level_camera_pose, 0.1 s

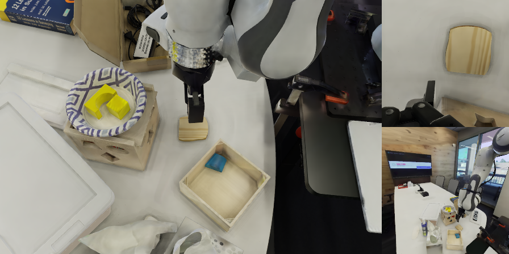R 3 565 346, -2 100 1, 9 1 -100, 80. Camera 680, 0 89 46, 100 0 0
R501641337498600501509501400080

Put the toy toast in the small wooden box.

R499658336499600500505500400079
